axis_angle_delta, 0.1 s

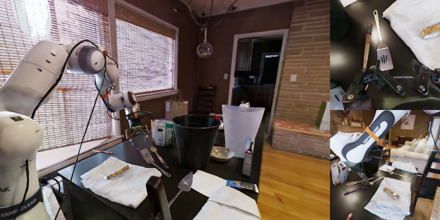R 575 169 111, -7 -47 -88, -95 31 -9, 80. Camera 12 -601 533, 70 68 -22, 70 -71 1

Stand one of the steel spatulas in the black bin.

position: 3.2 1.3 -2.3; rotation: -0.24 0.48 0.85 12.1; gripper: 8.1
